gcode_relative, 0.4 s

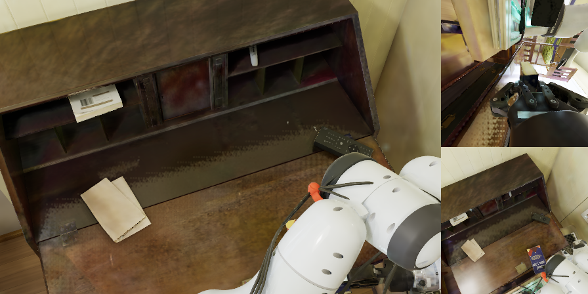R 139 -285 43, 28 93 -21, -5 24 97, 31. Camera -158 84 1198, 53 -17 -83, -32 -95 -1

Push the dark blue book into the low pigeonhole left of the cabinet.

G91 G1 X0.2 Y-0.1 Z-0.5 A0.0 B0.0 C0.0 S0.0
